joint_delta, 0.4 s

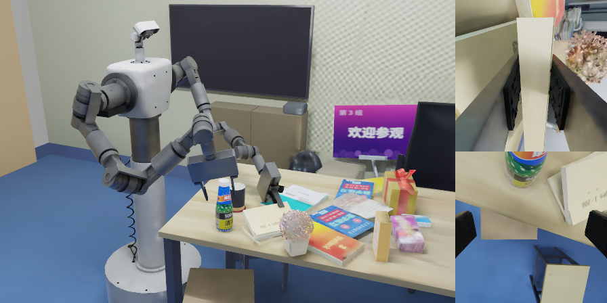R joints 159 -59 -111 -75 65 124 -87, 530 -378 205, 8 31 -95, 92 34 19, 94. L joints -124 -115 134 -44 -15 21 -84, 704 -156 76, 56 -70 -44, 30 -32 90, 18. Camera 1034 -1675 877, -32 88 -34, 94 34 0

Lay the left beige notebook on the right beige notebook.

R500500500500500500500499 L488506528517492488464482
